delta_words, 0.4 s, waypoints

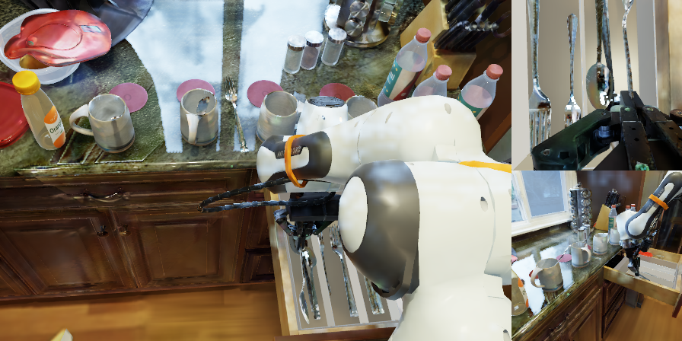R 184 963 440, 0 93 -38, -100 -3 -8, 4. Camera 1091, 8 84 54, 100 -9 0

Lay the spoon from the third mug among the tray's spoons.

R right 4 down 14 away 7 cw 1 tipright 2 close 4
